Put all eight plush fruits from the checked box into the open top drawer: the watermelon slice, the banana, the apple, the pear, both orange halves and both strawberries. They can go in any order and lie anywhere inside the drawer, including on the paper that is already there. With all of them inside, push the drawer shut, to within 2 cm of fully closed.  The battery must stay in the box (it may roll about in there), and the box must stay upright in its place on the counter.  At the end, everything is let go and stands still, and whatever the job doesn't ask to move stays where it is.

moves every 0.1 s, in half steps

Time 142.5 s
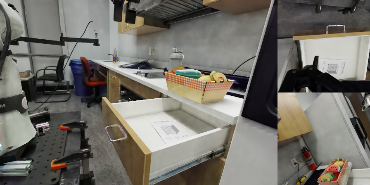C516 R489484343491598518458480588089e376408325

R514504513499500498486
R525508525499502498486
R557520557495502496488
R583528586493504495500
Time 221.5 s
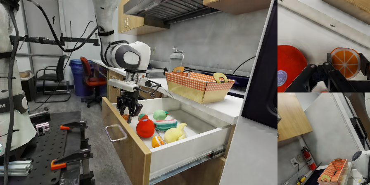C516 R488576396481597485421494561049e446417368

R517508506495504496520
R517506506495504496520
R517504506495504496520
R516504505495504498513
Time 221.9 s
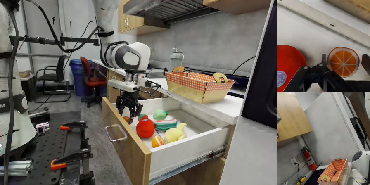C516 R488577396481597485421495562067e446417368

R516504505
R514506501
R510504497
R504502495
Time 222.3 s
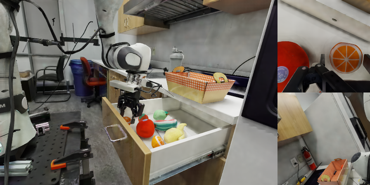C516 R490578397482597484422496563069e447418369

hold
hold
R497496499
R497498499
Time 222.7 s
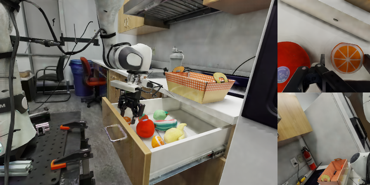C516 R490578396481597483422496563069e447418369

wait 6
R501480502
R505462504
R510418510500502496500
R516378516498504492500
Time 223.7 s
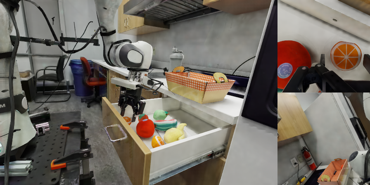C516 R491573397481597483422496563069e444416367

R512340514493514483500
R507316508486522476500
R498306501482530469500
R493304495482532464500
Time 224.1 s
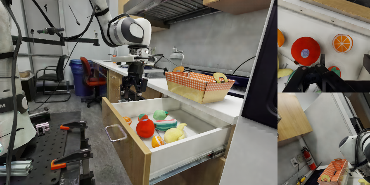C516 R494548399490597476430510570069e430407359

R502310495481536462500
R512316493480538461500
R549336502480538461500
R584354515480538461500
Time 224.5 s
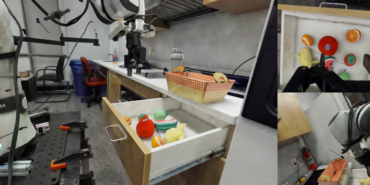C516 R498520398505594466448531580069e417402350

R625398526481532467500
R653436536484528475500
R673478543487524480500
R688506546487522485500
